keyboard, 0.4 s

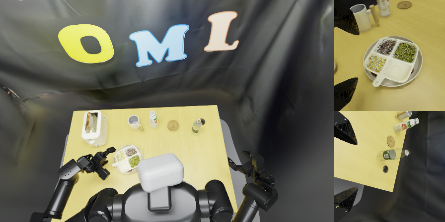R 396 1141 318, -35 56 75, 91 1 42, 92. L -379 1258 341, 33 85 42, -60 53 -60, 92. Camera 1389, -1 88 47, 100 1 0

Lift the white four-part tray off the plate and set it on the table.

L> d13 f35 s53 k6 e14 j3
